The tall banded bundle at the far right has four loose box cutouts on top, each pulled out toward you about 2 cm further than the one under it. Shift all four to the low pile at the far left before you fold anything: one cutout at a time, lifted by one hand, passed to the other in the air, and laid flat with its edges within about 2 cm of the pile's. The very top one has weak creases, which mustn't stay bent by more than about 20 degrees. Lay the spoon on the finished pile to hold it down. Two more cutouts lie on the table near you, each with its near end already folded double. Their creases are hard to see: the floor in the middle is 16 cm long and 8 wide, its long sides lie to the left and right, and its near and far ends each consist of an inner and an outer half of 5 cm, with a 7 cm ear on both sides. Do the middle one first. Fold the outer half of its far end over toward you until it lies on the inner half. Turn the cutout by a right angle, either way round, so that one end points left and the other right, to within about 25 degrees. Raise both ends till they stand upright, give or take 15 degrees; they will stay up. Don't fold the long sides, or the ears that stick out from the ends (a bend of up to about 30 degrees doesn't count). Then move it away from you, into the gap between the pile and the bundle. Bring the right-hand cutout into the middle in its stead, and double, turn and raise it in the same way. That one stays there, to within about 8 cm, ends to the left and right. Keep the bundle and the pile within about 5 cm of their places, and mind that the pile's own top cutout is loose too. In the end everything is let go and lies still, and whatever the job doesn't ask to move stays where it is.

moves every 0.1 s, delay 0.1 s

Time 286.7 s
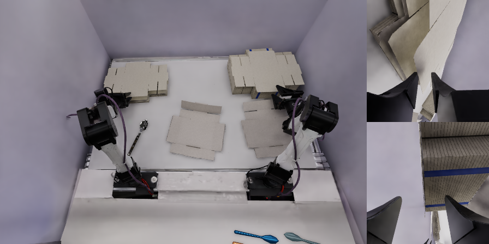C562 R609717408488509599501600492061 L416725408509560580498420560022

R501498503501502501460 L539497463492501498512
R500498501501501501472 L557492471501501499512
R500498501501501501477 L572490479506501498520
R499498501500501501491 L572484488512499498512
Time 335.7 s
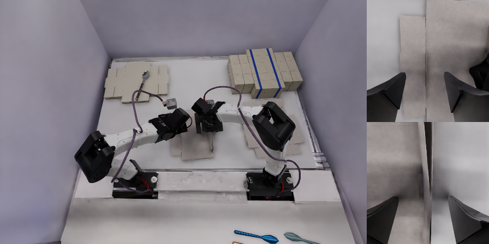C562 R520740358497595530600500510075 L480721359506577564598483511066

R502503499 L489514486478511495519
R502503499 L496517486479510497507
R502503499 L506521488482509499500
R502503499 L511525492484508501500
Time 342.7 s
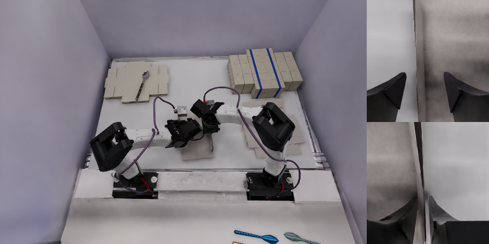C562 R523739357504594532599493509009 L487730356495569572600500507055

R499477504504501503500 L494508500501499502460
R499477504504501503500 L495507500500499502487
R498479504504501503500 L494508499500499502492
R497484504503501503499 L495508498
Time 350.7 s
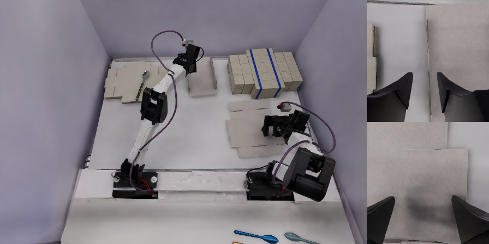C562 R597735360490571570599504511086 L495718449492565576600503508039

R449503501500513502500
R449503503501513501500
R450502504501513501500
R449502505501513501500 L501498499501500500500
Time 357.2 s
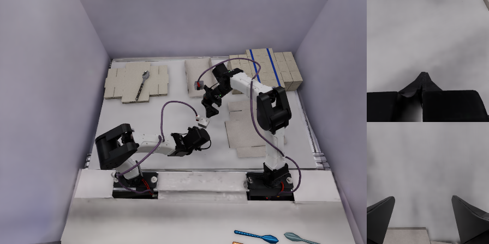C562 R522723380437577490517526595086 L509731345533570564590497457000

R561490503511542499500
R564493500508542499500
R567494499508541498500
R569494498508539498500
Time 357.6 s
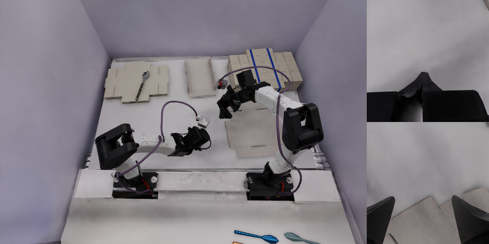C562 R541719376439577521552518584086 L509731345533570564590497457000

R570499495507536498500
R571503493506533498500
R572508490504531498500
R572509488504530498500
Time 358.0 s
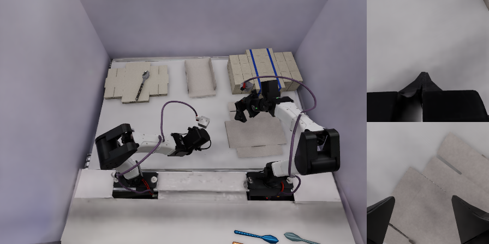C562 R563718372451575545577513562086 L509731345533570564590497457000

R572510487504529498500
R572510485504527498500
R571510485504526498500
R570510484503525498500
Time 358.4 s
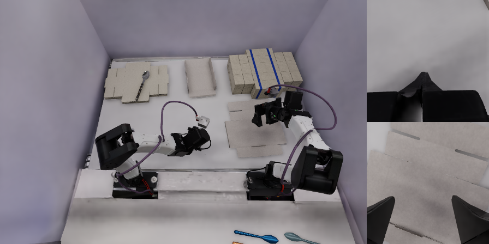C562 R586720366468574560593511535086 L509731345533570564590497457000

R563513485503521498500
R557515486503518498500
R539524491503511498500
R525531496503505498500
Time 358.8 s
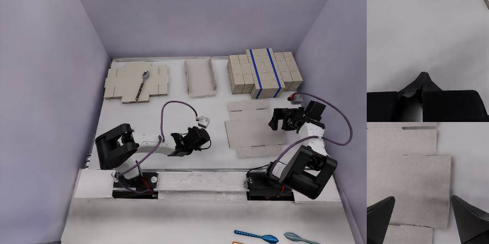C562 R606723361486572567599510510086 L509731345533570563590497457000

R510535501
R505531504502499498500
R503521507503499497500
R503515508504500496500
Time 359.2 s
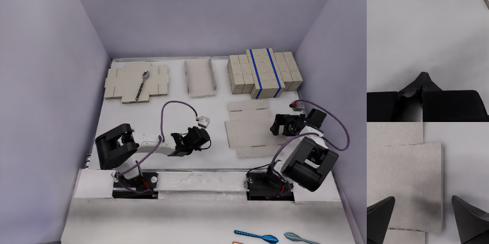C562 R609732359487573567599512507086 L509731345533570563590497457000

R501513506503500497500
R498514504502500498500
R498514503
R497514503
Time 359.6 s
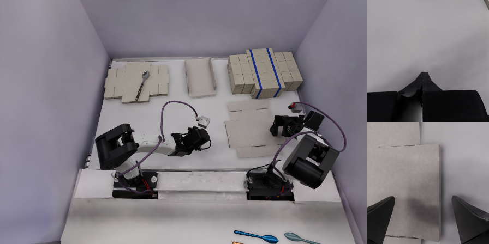C562 R609735359488571569599510507086 L509731345533570563590497457000

R497511503
R498509502
R499508501
R499507501
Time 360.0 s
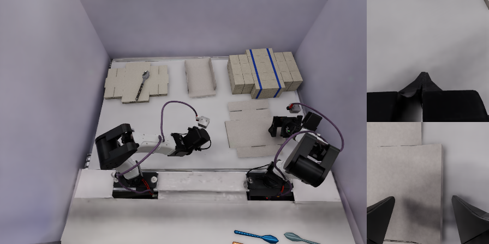C562 R609737360488571570599509509086 L509731345533570563590497457000

R499507500
R498507500
R498508499
R499507499
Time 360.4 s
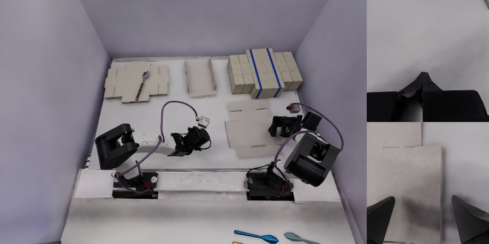C562 R608737360488570570599509509086 L509731345533570563590497457000

R501504499
R502503499
R501502498
R500502498
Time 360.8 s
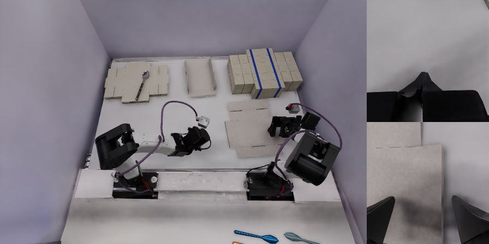C562 R609738361489570570599509507086 L509731345533570563590497457000

R499502498
R499502498
R499502498
R499502498
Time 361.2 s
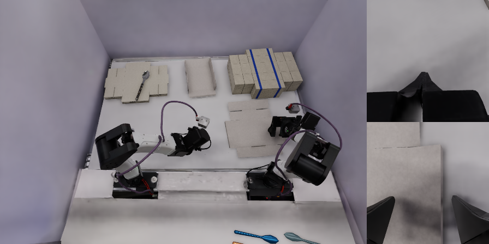C562 R609738361489570570599508507086 L509731345533570563590497457000

R499502498
R499502498
R499502498
R494500497498502501500
R489498496497504501500
R480497496497506501500
R472495496498507502500
R464494498500507502500
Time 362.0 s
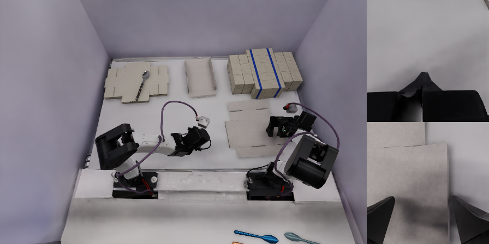C562 R605738360491572569600507505087 L509731345533570563590497457000

R460493500501508502500
R455492503502508502500
R454492505503508502500
R454491507504508501500
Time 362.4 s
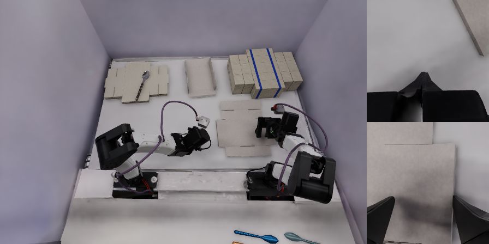C562 R590738359491573567600508505087 L509731345533570563590497457000

R454491509505509501500
R452490510506509502500
R451489511506509503500
R451489512506508504500
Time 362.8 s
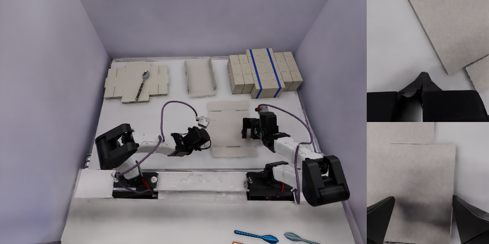C562 R572738358493573568600505506087 L509731345533570563590497457000

R447489511505507505500
R443488511505505507500
R439489508504504507500
R440490507503503508500
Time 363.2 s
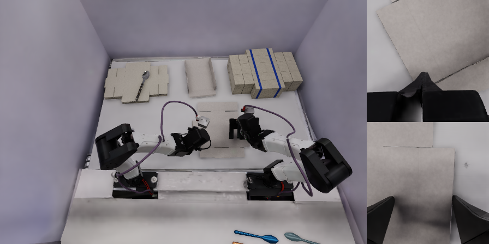C562 R559739358495573568600502505087 L509731345533570563590497457000

R441490506503502508500
R447491504502501509500
R447492504501499511500
R500500500500500500500
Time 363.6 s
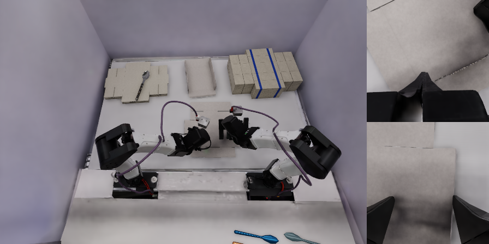C562 R550738358500571570600496504087 L509731345533570563590497457000

R500500500500500500500
hold
R501499502
R501499501
R502500501
R501499502
R501500501
R501499502
R498497503499502503500
R494495504499505507500
R486493505499505509500
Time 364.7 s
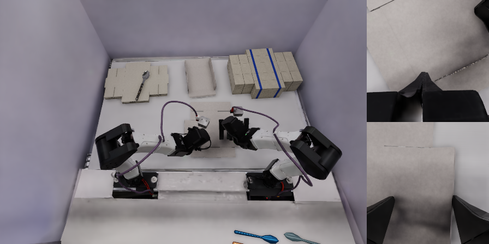C562 R550738358500571570600497503087 L509731345533570563590497457000

R478491505500504510500
R469490507501501511500
R462489508502500513500
R456489508502498514500
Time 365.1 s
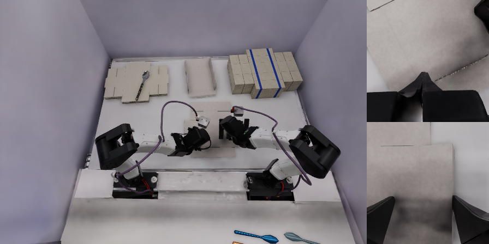C562 R550738357504572569600497498086 L509731345533570563590497457000

R450490508502497516500
R455487508501496517500
R460484508501495519500
R458470509504491523500
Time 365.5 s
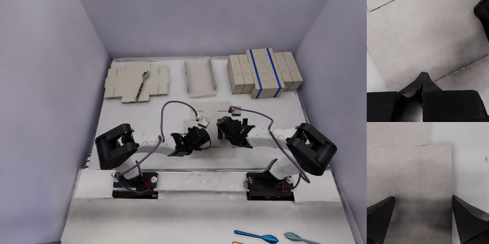C562 R550738357509572569600491497085 L509731345533570563590497457000

R457459509507487526500
R452449520506476526500
R459442532508468520500
R465453545504459512500
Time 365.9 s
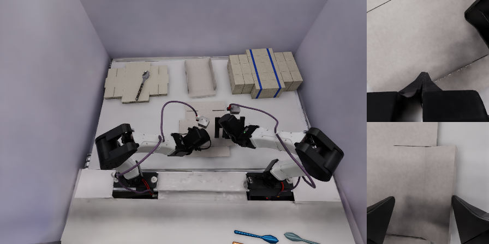C562 R541732358489572569599508508086 L509731345533570563590497457000

R465459554502453507500
R461465552501449504500
R461471543500447502500
R461475528499447501500
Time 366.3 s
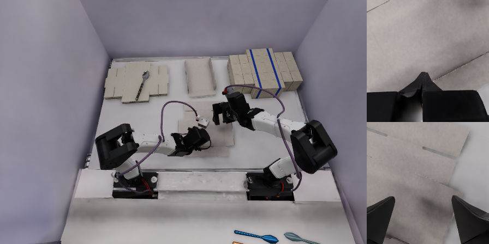C562 R534724375461574555589515544086 L509731345533570563590497457000

R463477518498447501500
R464479511496447501500
R467480508495448501500
R469480506494449502500
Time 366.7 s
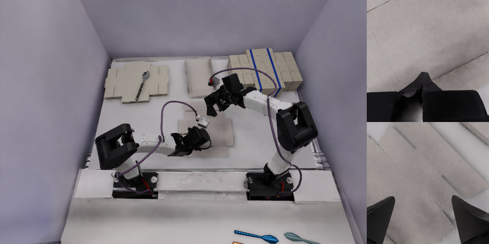C562 R525721382445577531565518574086 L509731345533570563590497457000

R471480503493450502500
R473480505494453503500
R473481506495456504500
R477491506496465505500
